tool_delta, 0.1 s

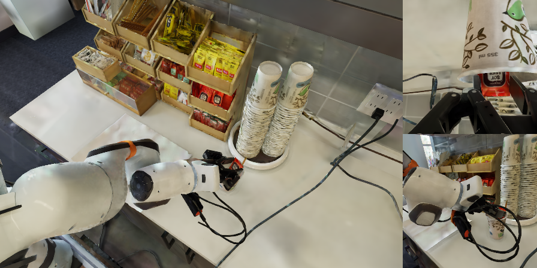R 106 716 375, 71 56 43, -52 0 85, 42. Camera 836, 0 82 57, 100 0 0

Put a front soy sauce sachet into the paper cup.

R504501500
